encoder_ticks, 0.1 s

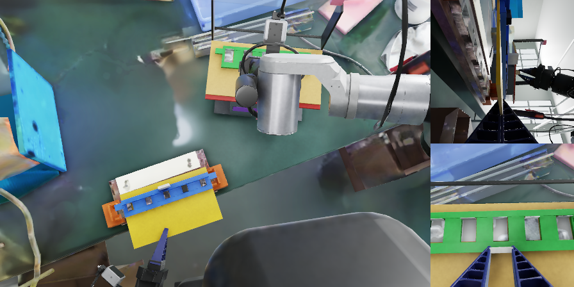R joints -77 -45 76 -99 -40 78 5, 505 -140 141, 60 -15 -79, -25 -97 0, 26. L joints 27 32 -45 -78 25 -63 16, 174 149 55, 94 -34 -1, 1 0 100, 3. Camera 152 36 919, 24 -4 -97, -15 -99 0
1175,1537,2916,926,1598,2933,2109,26,2358,2407,1533,1156,2334,1332,2228,3

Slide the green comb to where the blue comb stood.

1175,1537,2916,926,1598,2933,2109,12,2361,2408,1536,1162,2333,1318,2227,0
